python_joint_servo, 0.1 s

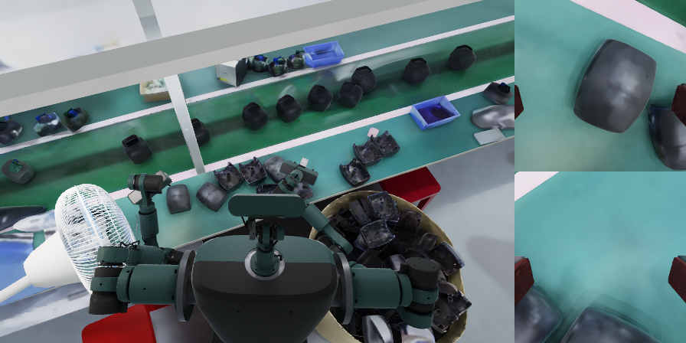R joints 152 -117 54 51 -35 -81 -110, 561 -185 72, 60 -28 -75, -42 -91 1, 78. L joints -124 -99 100 -130 14 124 -43, 404 425 144, 30 2 -95, 63 -76 19, 86. Camera -103 18 1305, 46 0 -89, 2 -100 0
right.servo_j([2.649, -2.041, 0.946, 0.883, -0.603, -1.420, -1.926])
right.gripper.move(0.078)
left.servo_j([-2.167, -1.731, 1.753, -2.267, 0.236, 2.171, -0.745])
left.gripper.move(0.086)

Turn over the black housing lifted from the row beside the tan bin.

right.servo_j([2.649, -2.041, 0.945, 0.883, -0.603, -1.419, -1.930])
right.gripper.move(0.074)
